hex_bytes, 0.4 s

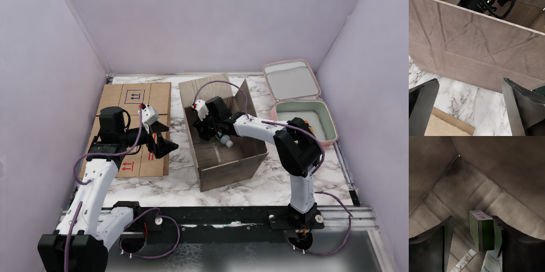R -3 811 488, -56 73 40, 58 -1 82, 50. L -118 635 358, 88 27 39, 45 -18 -88, 87. Camera 854, 0 87 49, 100 0 0

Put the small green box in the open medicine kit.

8008008007F77FF8086F2800800800800800800005
